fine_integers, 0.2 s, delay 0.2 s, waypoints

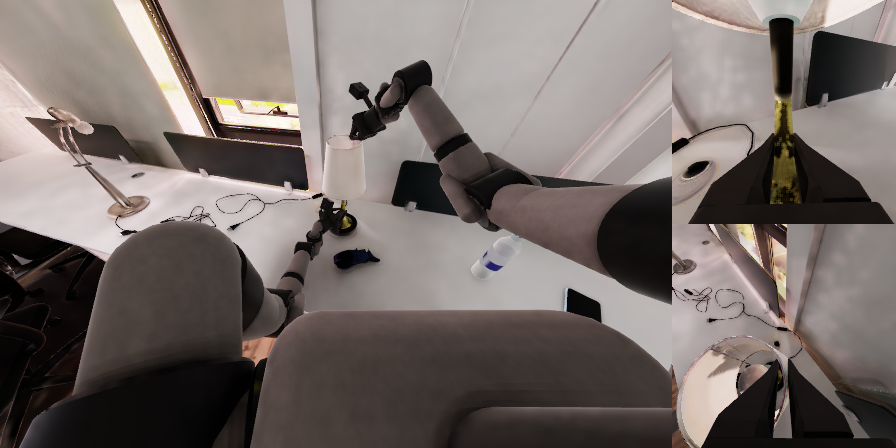R 697 4 380, 57 48 -66, 64 -77 -1, 11. L 652 34 90, 73 -68 -2, -68 -73 1, 22. Base. Camera 60 61 624, 70 0 -72, 0 -100 -1
69686,402,38015,-24732,-8957,-11090,1103,65227,3429,8974,17996,-7003,17592,2206,0,0,0

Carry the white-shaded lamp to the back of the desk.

69915,-46,37452,-24683,-8904,-11195,0,65970,2919,8290,17882,-7031,17747,0,-5,-3,-8
